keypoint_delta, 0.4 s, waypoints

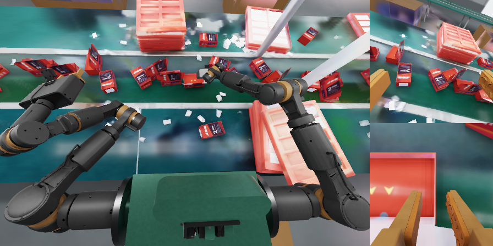R 170 777 579, -6 88 47, 99 1 12, 19. L -379 425 305, -4 38 93, 95 -27 16, 72. Camera 857, 4 95 31, 100 -5 0

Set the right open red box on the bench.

R501536522495500498504500499 L500500500500499500500500500
